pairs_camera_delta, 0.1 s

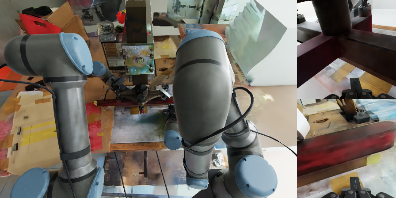R 150 57 931, 19 -38 91, 96 26 -9, 0. L -73 37 949, 71 70 -4, -68 67 -31, 1. Camera 764, -1 -63 -78

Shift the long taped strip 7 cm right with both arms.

R: position x=+14 y=+3 z=-1 rotation rx=-0.2 ry=+0.3 rz=-0.2 grip=-1 | L: position x=+13 y=-1 z=+1 rotation rx=-0.1 ry=-0.8 rz=-1.0 grip=-1
